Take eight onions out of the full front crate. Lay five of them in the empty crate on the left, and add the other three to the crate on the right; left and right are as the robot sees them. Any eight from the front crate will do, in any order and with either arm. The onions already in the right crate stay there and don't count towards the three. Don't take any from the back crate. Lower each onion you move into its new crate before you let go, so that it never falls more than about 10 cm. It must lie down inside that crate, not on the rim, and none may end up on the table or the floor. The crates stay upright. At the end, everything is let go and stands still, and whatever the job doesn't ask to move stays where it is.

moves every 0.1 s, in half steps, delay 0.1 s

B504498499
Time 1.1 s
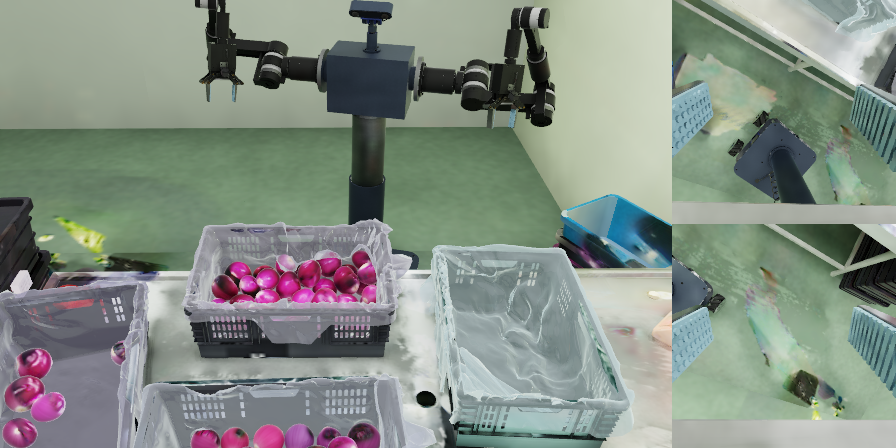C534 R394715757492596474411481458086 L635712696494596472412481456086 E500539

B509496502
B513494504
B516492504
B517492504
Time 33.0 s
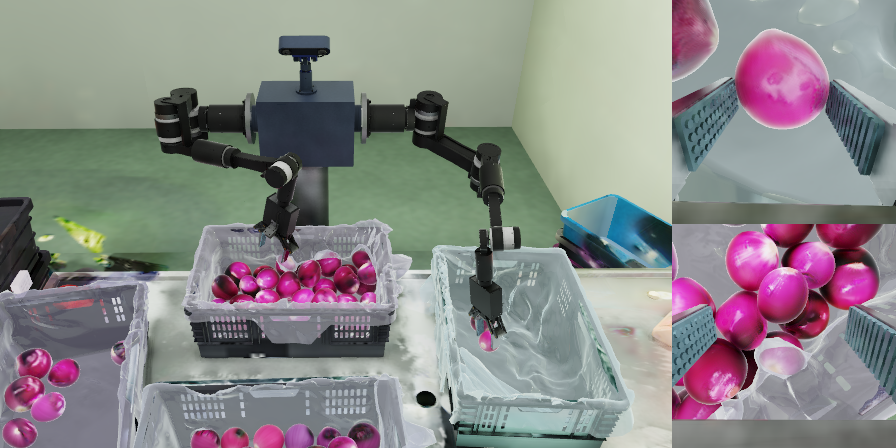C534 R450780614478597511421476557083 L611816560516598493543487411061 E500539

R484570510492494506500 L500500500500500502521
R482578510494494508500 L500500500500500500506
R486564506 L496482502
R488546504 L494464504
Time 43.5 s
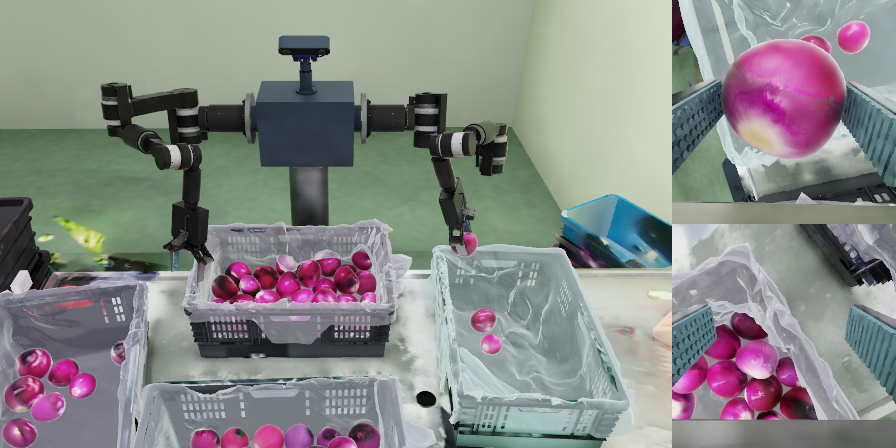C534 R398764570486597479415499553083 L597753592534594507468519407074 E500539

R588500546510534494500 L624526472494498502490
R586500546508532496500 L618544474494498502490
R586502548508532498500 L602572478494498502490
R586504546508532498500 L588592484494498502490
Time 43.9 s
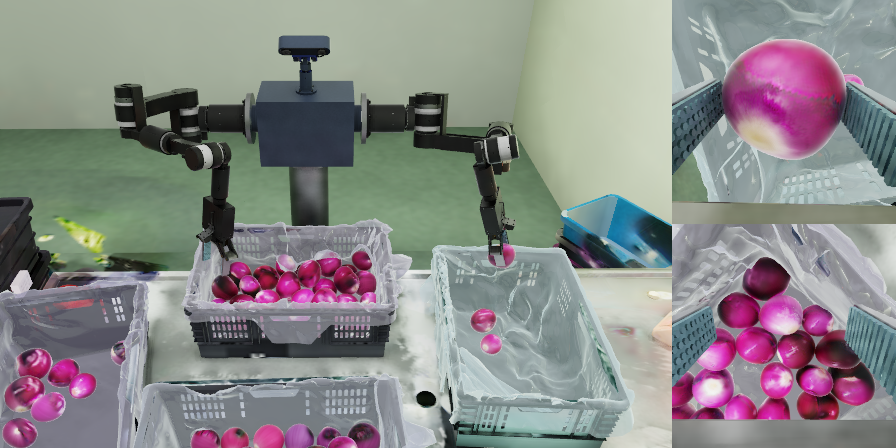C534 R416765580486598489433498574083 L622760585532595502468513406074 E500539

R584508548508532498500 L566608490496498502490
R586514548508530498500 L550620494496498502490
R582524548508528500500 L534626498496500502490
R578532548508528500500 L524628500
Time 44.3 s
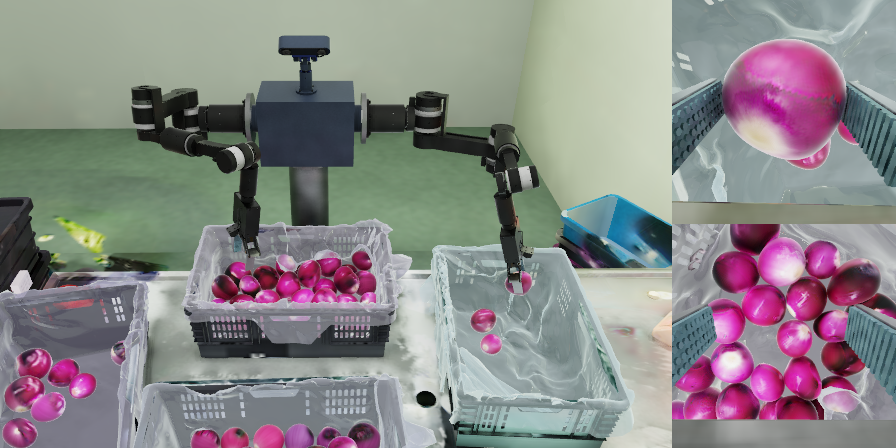C534 R434766589486599498454495589083 L635784582531595499469509405074 E500539

R570546548506526500500 L518612502
R562558546506522502500 L516598502
R542574538506518502500 L510572500
R528586530504516500500 L508552502
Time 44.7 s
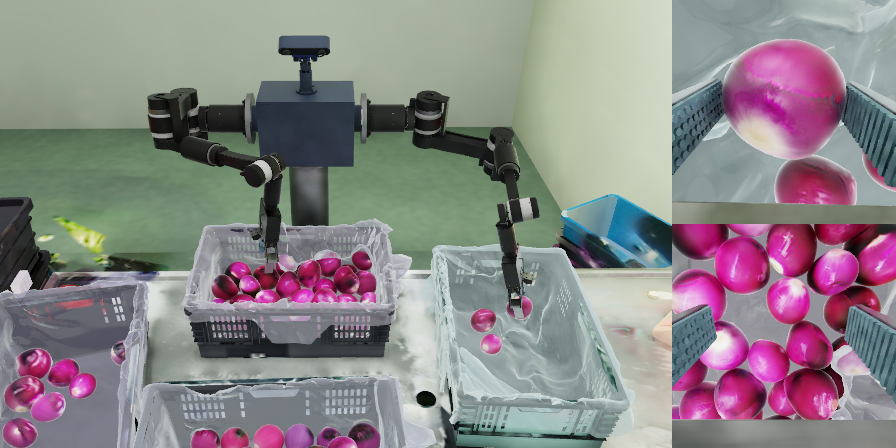C534 R447777599485599506472490595083 L640807583530595498469508405074 E500539

R510578520504508500500 L506544502
R498568514 L506540500
R496538508 L504522500
R500510502 L502506500
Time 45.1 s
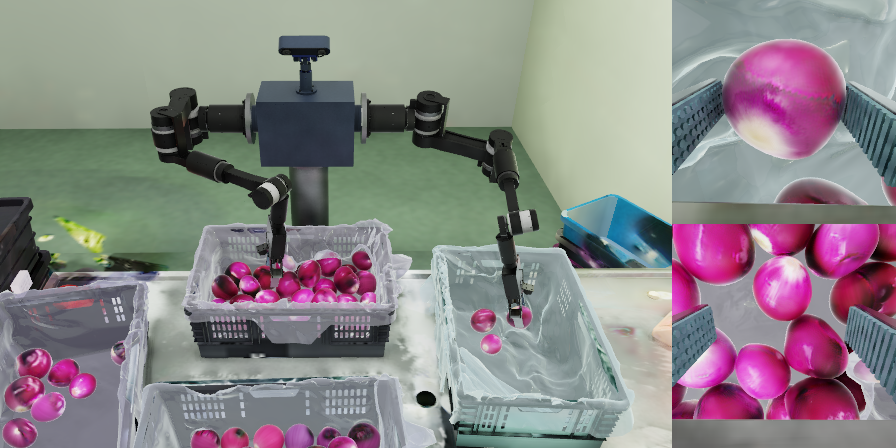C534 R449792603485598509477488597083 L641815583530595498469509405074 E500539

hold
hold
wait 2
R494526502498500496500 L500500500498500500514
R488554504498500492500 L500500500496500500511
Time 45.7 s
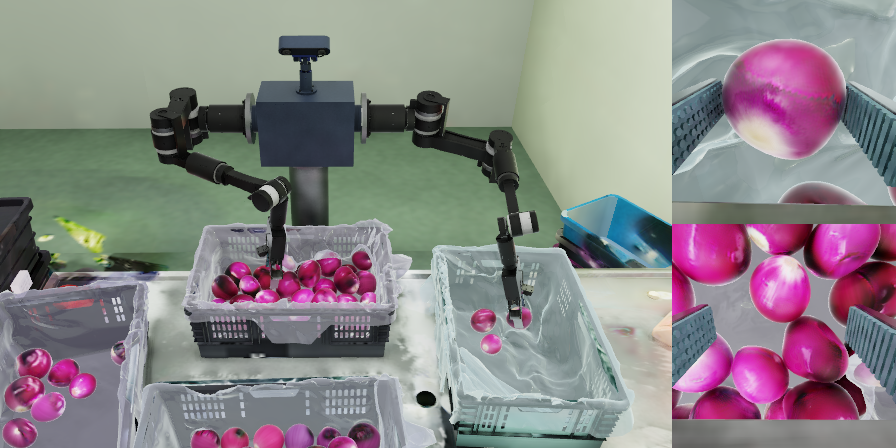C534 R449794603486599509477488597083 L641816583531595498469508405074 E500539

R486570504498500492500 L502500502498500500509
R486578504498502492500 L502500500500500500505
R488564506 L494482500
R492548504 L488464502
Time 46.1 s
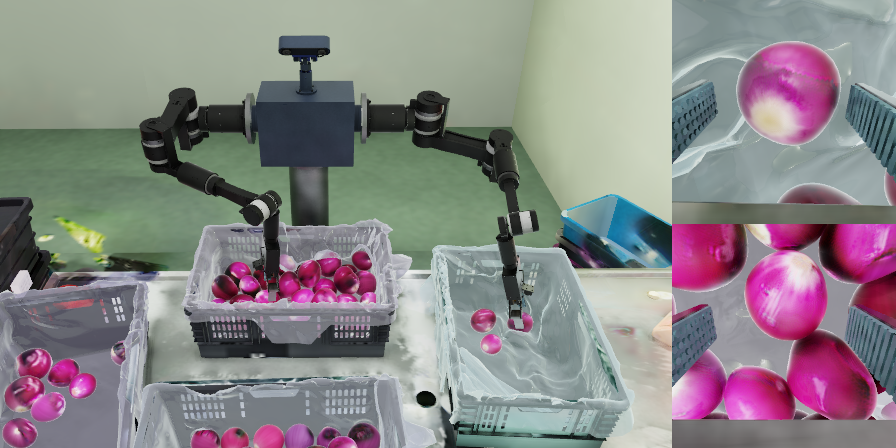C534 R447808603492599507477491597083 L642815583531595497469507405082 E500539

R496542504 L484446502
R498540506 L484436500
R498536504 L482414500
R498536504 L480396502
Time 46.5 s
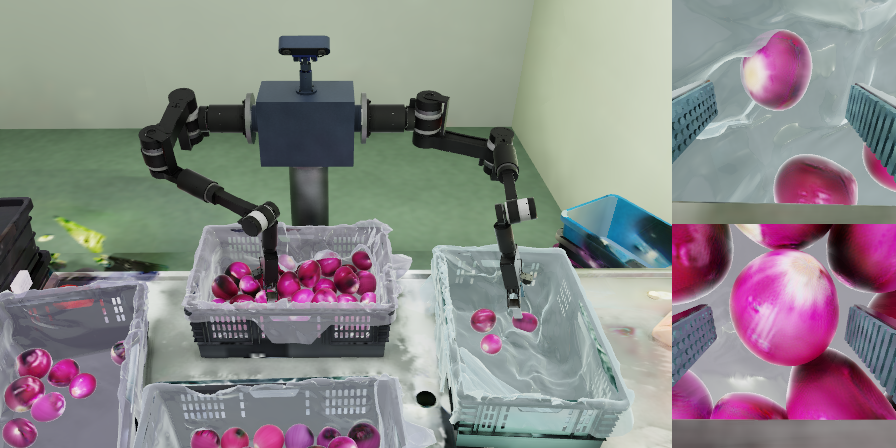C534 R446817604492599507478491597083 L638803583531595497469508405082 E500539

R498522502 L482388500
R498508502 L482386500
R500502500500500500477 L482392500
R500500500500500500477 L484396502
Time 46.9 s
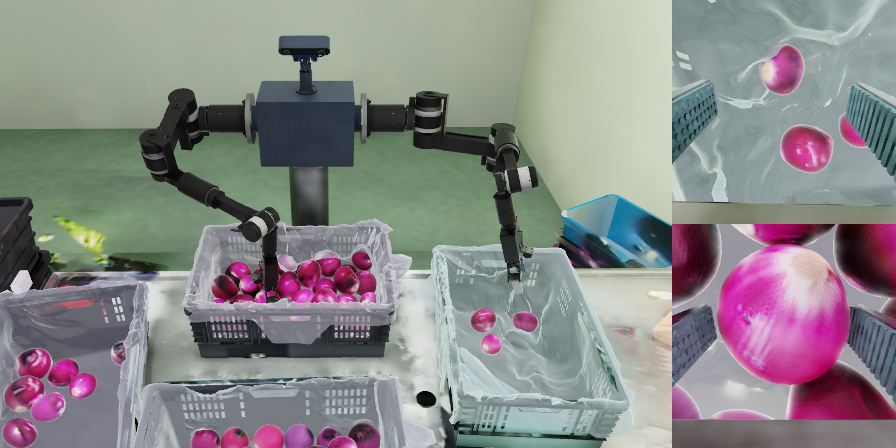C534 R445821605492599507478491597081 L635779584531595498470508405082 E500539

R500500500500500500484 L486418500
R500500500500500500486 L488438498
R500500500500500500486 L494468498
R500500500500500500486 L498492500
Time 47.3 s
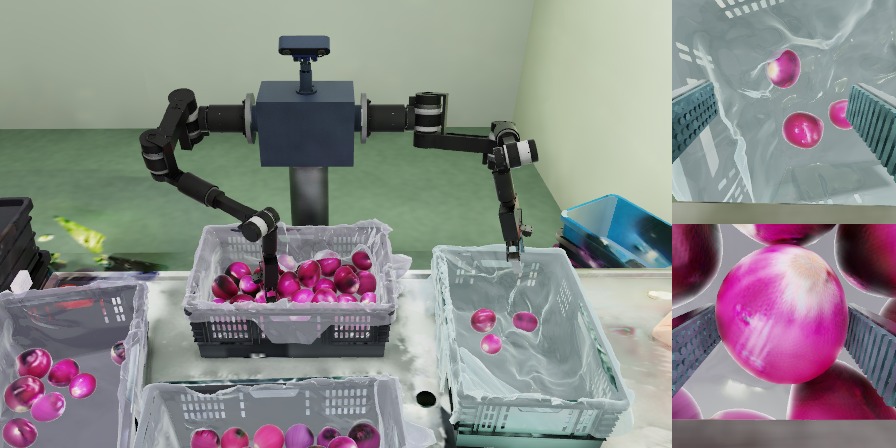C534 R445821604492599507478491597076 L631763584531595497469507405082 E500539

hold
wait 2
R502480498
R502460498
R504434496
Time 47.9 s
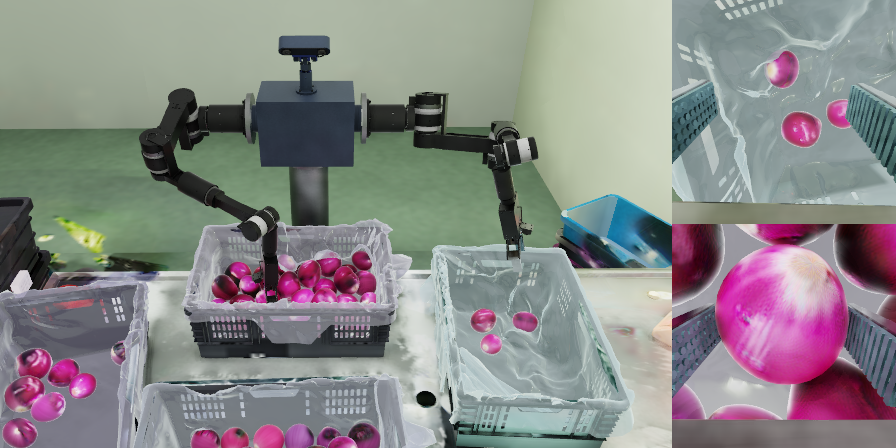C534 R446819604492599507478491597076 L631762584531595497469507405082 E500539

R504416496
R504394494496498500490
R504378494
R502372490494498498490
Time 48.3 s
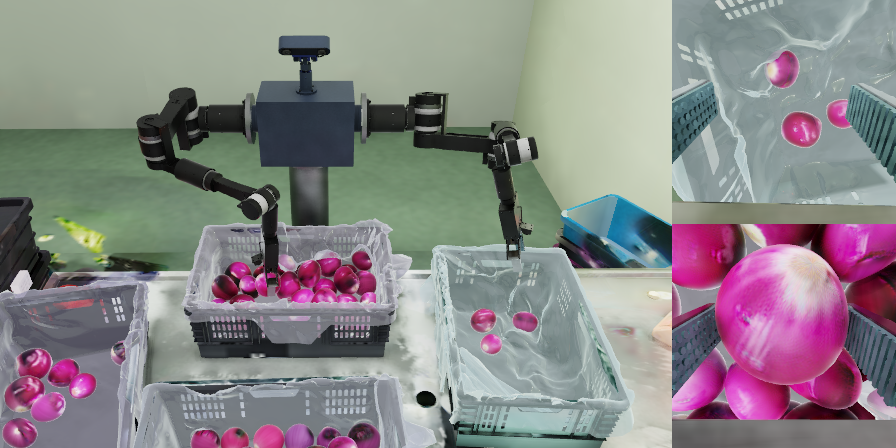C534 R447799604492600506477492597076 L631762584531595497469507405082 E500539

R502372488490496496490
R488376482488494498490 L472500508498494502500
R474378472488494498490 L446500514494488502500
R452394456488496498490 L424502522494484504500
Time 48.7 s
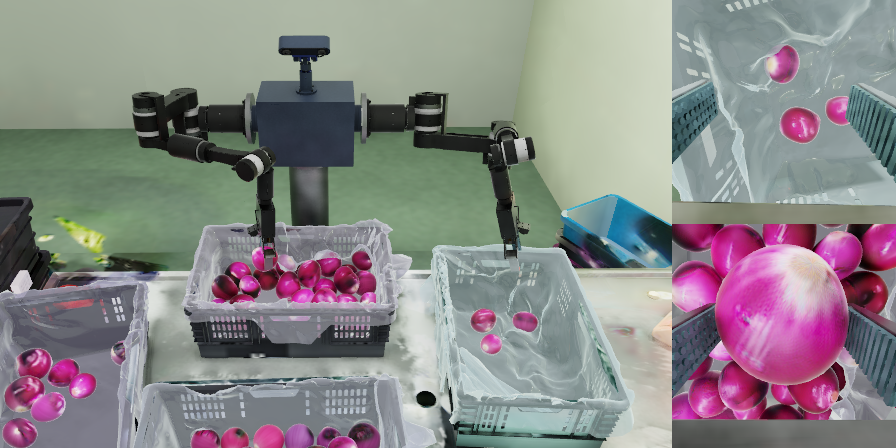C534 R446772601494600500474499596076 L628762585530595497473505404082 E500539

R432410444486496498490 L412502526494480506500
R414438436486496498490 L408502526492480506500
R402460430486496498490 L408502526490478506500
R398480426486494496490 L408502526492476506500
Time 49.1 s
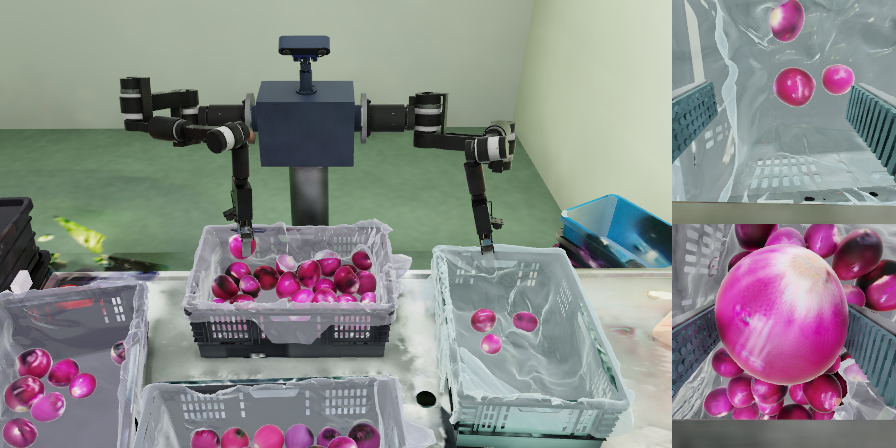C534 R430756589496599490469508595076 L609763590527596495489498401082 E500539

R394494426486494496490 L406500526492474508500
R394498428484496498490 L406500526490472508500
R394500428484496498490 L408502528492472508500
R394500428486496498490 L408502528492472508500
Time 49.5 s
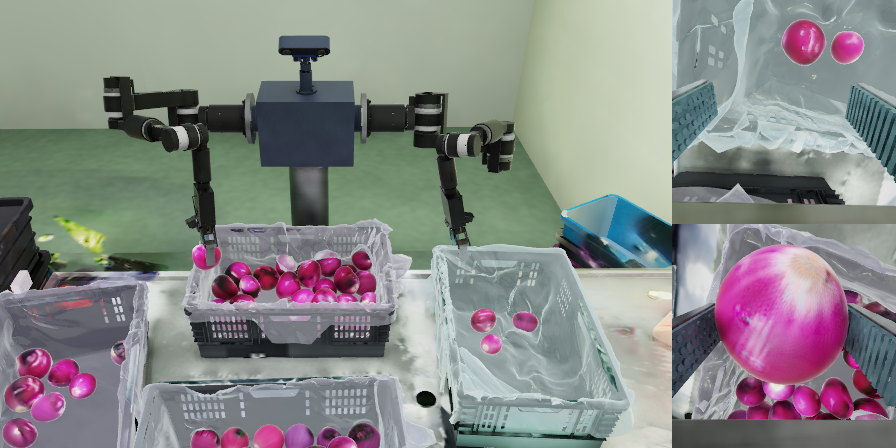C534 R408753573498598478464520591076 L588763596523597494512491401082 E500539

R394500428486496498490 L408502526490470510500
R394500428484496498490 L408502526492468510500
R392500428484496498490 L406502526492468510500
R394500428486494500490 L406502526492468510500
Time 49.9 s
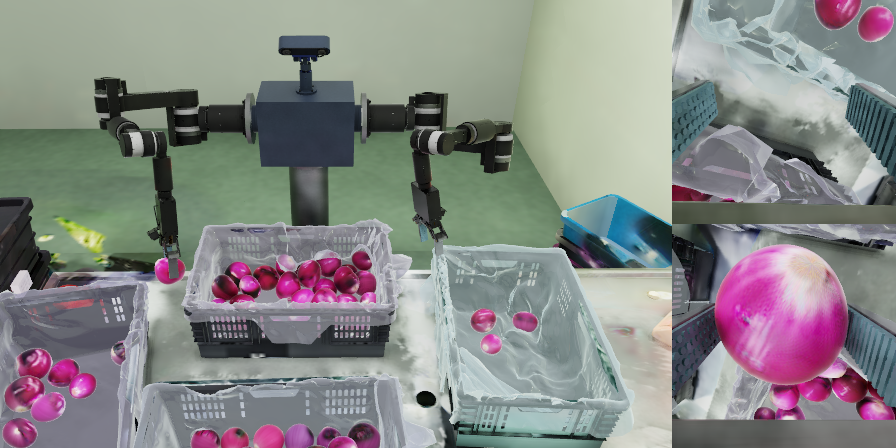C534 R386753557501594467459531586076 L568764602517598493538486409082 E500539

R394502430486496500490 L408500528494468510500
R398512428484496498490 L406502526494470510500
R400522426486496498490 L406502526494468510500
R412546426488496500490 L406502528494468510500
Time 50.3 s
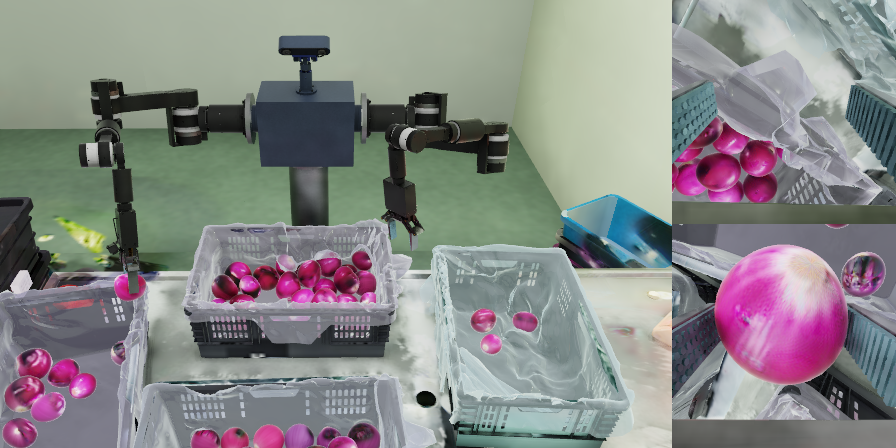C534 R363755541503590456455540580076 L548764607511599491562486423082 E500539

R424566426486496500490 L406502528494468510500
R446586436488496500490 L408500526496470510500
R460602442490496500490 L406502526496470510500
R480614450490496500490 L406502526496470510500
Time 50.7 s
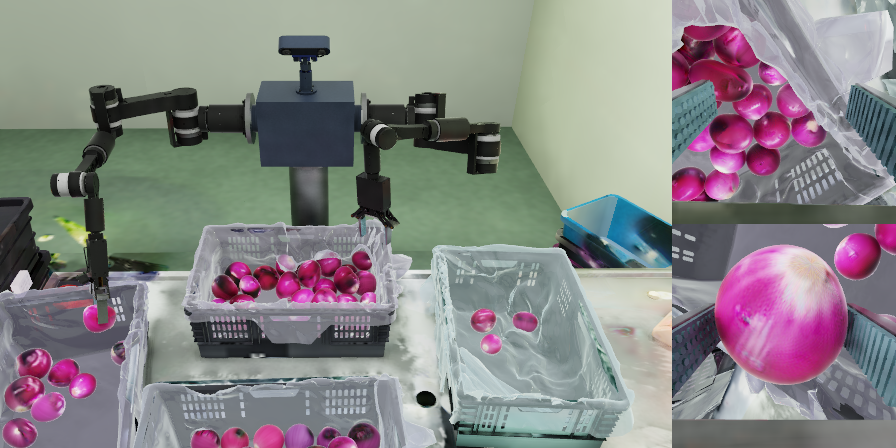C534 R348770526504585448453548574076 L527764613506599489581489442082 E500539

R496620458490498500490 L406502528498472510500
R502624462492498500490 L406506530498474510500
R508624464494496500490 L408508528498474510500
R508608470 L408512526498476508500
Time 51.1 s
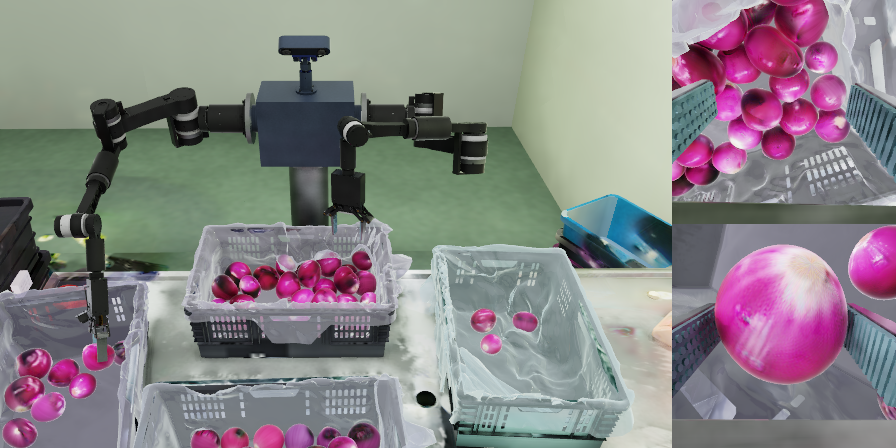C534 R346795516505581442451553569076 L506765618501599488593495463082 E500539

R508592476 L408514526498478508500
R508566482 L410524524500480508500
R508548488 L412534522500480506500
R504540488 L436546514500488504500
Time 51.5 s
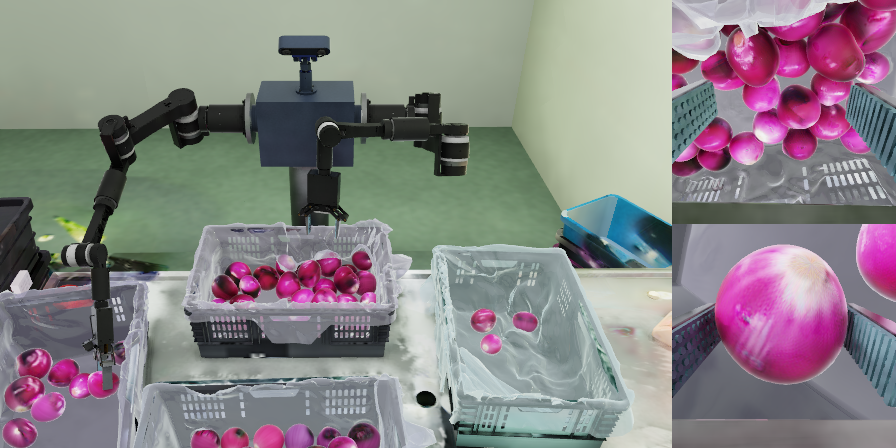C534 R346813511506581442450553569076 L487769623497599487598501481082 E500539

R504538488 L460554506500496502500
R504522492 L482532502
R504506498 L494508502
hold
